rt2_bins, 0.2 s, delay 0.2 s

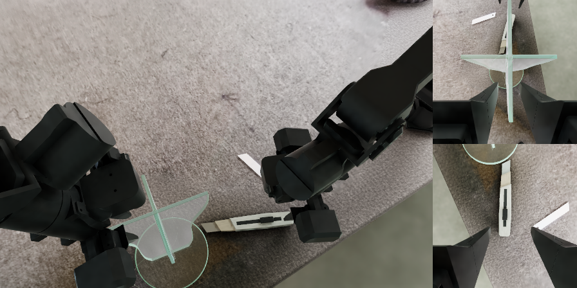R -29 -53 79, 12 28 -95, 93 -37 1, 59. L 16 196 189, -6 -42 -91, -99 13 0, 31. Camera -185 172 664, 46 -26 -85, -49 -87 0

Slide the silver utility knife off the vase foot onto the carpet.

0 129 128 127 128 128 128 79 128 131 136 128 128 128 95
